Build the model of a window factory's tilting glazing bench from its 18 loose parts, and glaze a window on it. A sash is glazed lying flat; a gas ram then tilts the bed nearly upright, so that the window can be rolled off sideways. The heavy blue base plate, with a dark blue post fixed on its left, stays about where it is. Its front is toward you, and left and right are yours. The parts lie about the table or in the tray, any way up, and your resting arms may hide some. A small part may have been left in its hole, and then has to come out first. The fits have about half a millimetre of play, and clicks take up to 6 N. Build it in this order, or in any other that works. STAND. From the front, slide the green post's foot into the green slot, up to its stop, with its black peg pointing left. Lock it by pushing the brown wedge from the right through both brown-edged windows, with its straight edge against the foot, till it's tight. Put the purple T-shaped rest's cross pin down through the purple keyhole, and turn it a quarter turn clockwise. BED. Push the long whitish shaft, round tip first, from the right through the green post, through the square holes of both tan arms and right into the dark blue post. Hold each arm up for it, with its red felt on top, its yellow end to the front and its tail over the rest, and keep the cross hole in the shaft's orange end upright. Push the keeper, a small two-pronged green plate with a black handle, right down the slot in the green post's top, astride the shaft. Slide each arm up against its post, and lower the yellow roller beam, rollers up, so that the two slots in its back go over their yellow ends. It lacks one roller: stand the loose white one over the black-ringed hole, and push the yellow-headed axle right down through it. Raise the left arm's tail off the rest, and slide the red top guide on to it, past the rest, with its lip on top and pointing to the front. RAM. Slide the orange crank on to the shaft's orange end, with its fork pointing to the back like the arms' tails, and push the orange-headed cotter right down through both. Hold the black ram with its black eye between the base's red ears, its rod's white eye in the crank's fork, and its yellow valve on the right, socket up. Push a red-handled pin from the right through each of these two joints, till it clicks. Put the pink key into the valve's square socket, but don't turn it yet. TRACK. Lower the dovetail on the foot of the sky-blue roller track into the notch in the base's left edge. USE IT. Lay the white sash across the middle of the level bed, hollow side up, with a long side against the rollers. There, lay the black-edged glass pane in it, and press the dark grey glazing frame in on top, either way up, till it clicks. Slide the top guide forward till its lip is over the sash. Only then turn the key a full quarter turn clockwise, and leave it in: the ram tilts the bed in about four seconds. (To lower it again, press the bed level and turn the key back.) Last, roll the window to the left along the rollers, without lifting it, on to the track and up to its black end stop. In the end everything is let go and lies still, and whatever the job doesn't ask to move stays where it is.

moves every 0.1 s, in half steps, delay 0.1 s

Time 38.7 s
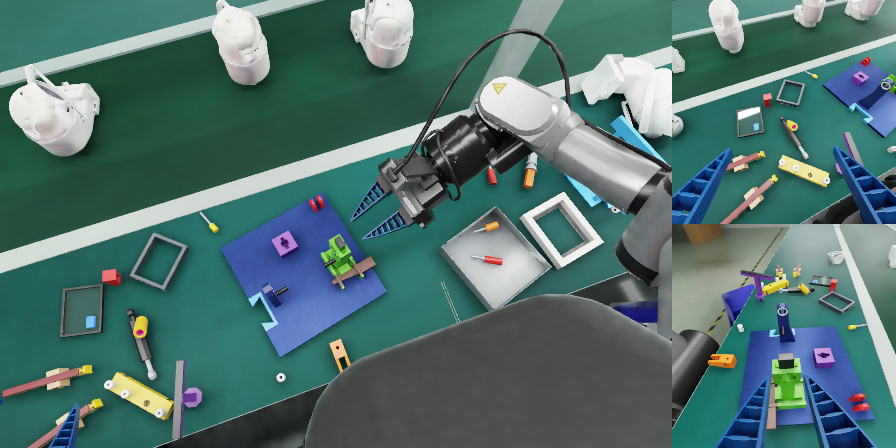C570 R512681312426550454447500585033e598620293 L405663245506558581600498494101e451638153

R478514489
R480514487
R488508491
R490508491
R486510491
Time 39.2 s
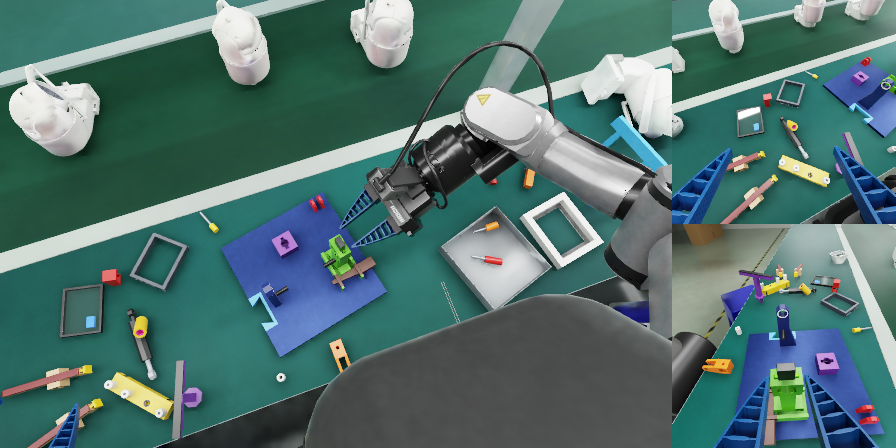C570 R508683310426549454447500585034e596622293 L405663245506558581600498494101e451638153

R486508489
R490508491e492494506
R493506494e492494506
R499504498
hold
